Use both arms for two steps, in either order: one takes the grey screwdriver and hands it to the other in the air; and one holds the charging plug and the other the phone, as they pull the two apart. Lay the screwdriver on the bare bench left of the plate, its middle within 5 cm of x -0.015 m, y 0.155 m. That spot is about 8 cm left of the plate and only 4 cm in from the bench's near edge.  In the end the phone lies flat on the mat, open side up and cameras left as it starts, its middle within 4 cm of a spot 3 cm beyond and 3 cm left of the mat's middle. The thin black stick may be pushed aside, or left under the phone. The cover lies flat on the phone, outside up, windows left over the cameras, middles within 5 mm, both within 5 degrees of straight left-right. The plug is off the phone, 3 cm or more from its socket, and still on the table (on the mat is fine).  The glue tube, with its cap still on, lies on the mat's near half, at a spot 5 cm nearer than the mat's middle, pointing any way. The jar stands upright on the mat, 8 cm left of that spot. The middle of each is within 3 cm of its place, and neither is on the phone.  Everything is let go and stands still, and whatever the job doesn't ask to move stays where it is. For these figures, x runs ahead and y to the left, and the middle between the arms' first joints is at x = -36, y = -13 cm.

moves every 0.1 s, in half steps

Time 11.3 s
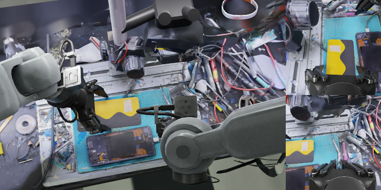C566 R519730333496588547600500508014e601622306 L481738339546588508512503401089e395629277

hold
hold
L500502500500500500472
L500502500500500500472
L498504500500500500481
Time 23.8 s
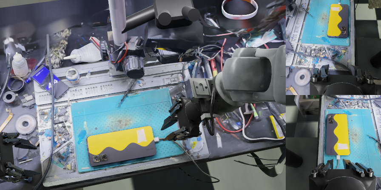C566 R515728322456589491480500598028e603594297 L444725306547588510522500402061e368620230

L572488517498504502515
L570490519498504502513
L570490519500504502509
L570494517500502502512e522504560
L572500515500504502510
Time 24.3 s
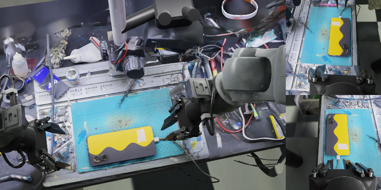C566 R515728322456589491480500598028e603594297 L461723312545589509520500402080e374618247

L572502515498504502506
L568508514498502502506
L562512517500502502505
L555514512
L543508511e533482546
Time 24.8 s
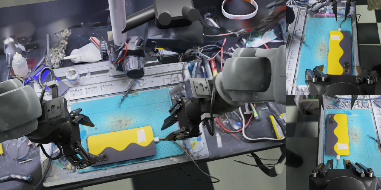C566 R515728322456589491480500598028e603594297 L477725315544590508519499402088e382619261

L533510507e533474540
L523510507
L520510504
L520510502498502502500e525482526
L518506502e529474527
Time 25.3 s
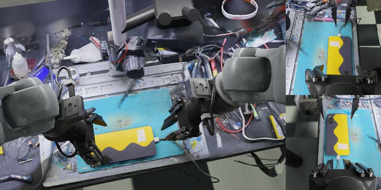C566 R515728322456589491480500598028e603594297 L483727317543590507518499402088e388615269

L509504504
L507506504
L512504502e521478517
L513504499e526472520
L505504503
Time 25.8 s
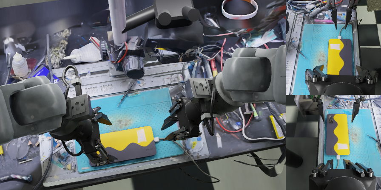C566 R515728322456589491480500598028e603594297 L486728318543590507518499402088e393610273

L504504501
L504502499
L505502497e511488506
L505502497e511488506
hold
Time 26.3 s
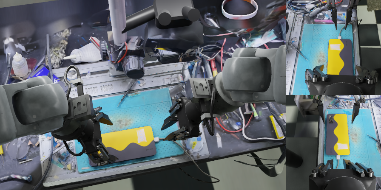C566 R515728322456589491480500598028e603594297 L486728318543590507518499402088e395609274

hold
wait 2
R494508501 L508516500
R490516500 L516532503
R484530501 L515544499
R480536500 L510544500e525512526
